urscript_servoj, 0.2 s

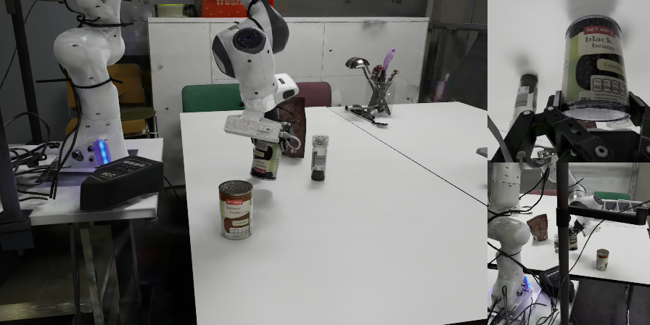R joints -17 16 -17 -130 51 127 -129, 466 -196 129, 25 49 -84, -84 54 6, 74. Camera 246 -1190 465, 14 92 -36, 99 -15 -1
servoj([-0.3048, 0.2740, -0.3040, -2.2776, 0.8942, 2.2209, -2.2542])
rq_move(41)

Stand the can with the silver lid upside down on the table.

servoj([-0.4143, 0.3522, -0.2732, -2.2635, 1.0734, 2.0825, -2.5314])
rq_move(157)
